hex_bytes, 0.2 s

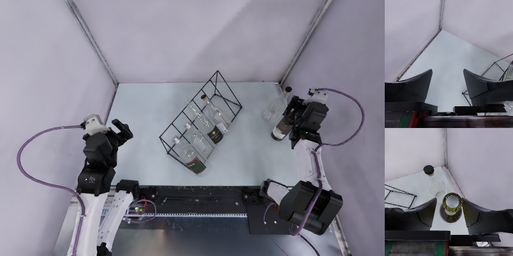R 466 623 464, 38 26 89, 92 1 -40, 68. L -329 592 342, -29 25 92, 90 -25 35, 86. Camera 856, -2 86 51, 100 2 0

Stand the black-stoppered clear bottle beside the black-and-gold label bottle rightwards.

8177E26D481D7A77F2323800800800800800800000
